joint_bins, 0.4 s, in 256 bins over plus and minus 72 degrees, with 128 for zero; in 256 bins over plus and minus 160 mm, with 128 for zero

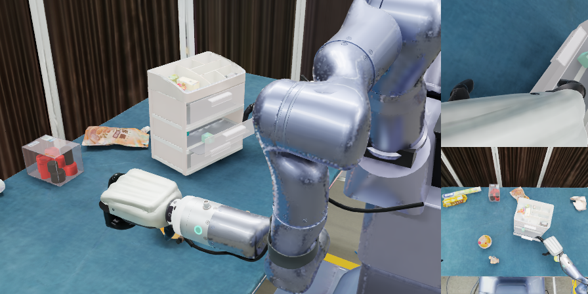R joints 29 -89 -5 -76 -88 72 -10, 353 -197 91, 7 58 -81, 85 39 35, 105, tips -7 67 139, -11 157 137, -22 84 85, -38 77 76, -54 79 68. L joints -4 -70 -1 -96 86 86 2, 315 374 199, 44 -43 -79, 89 7 46, 103, tips -5 65 140, 3 154 140, 18 82 84, 32 76 70, 49 80 63. Camera -134 905 700, 43 -76 -48, -87 -49 0

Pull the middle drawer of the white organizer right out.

120 127 124 118 125 133 116 255 128 128 128 128 128 128 128 128 128 128 128 128 128 128 128 128 128 128 128 128 128 128 255 128 128 128 128 128 128 128 128 128 128 128 128 128 128 128
